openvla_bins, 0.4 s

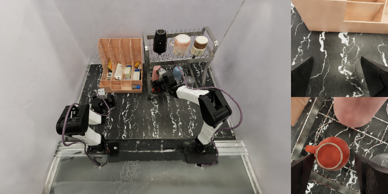R 106 -72 932, -35 -27 90, 88 -42 22, 76. L -285 16 945, 0 -63 78, 100 -6 -5, 89. Camera 849, -3 -51 -86

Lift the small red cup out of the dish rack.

128 128 128 127 128 129 218 128 128 128 128 128 128 255
